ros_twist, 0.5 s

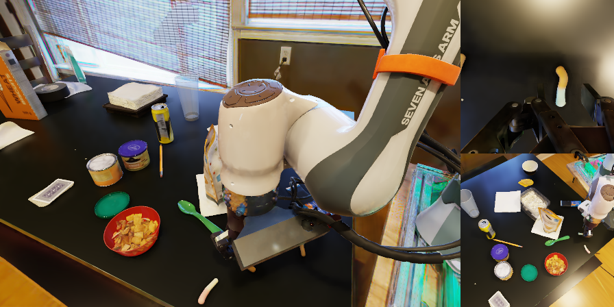R 341 279 37, -1 0 -100, 52 85 0, 44. Camera 213 501 479, 48 -65 -59, -82 -58 -3

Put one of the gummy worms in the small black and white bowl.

twist: {linear: {x: 0.001, y: 0.000, z: -0.018}, angular: {x: 0.00, y: 0.00, z: -0.01}}
gripper: {position: 0.045}
